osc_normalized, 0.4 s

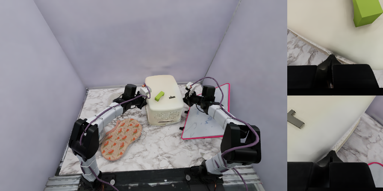R 444 -271 161, 71 56 -42, 66 -74 13, 0. L 433 -6 159, 46 -71 -53, -84 -54 0, 0. Camera -66 15 822, 65 -1 -76, -5 -100 -3

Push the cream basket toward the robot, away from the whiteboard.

[-0.046, 0.003, 0.004, 0.001, 0.000, -0.003, 1.00, -0.046, 0.003, 0.002, -0.003, -0.009, -0.005, 1.00]
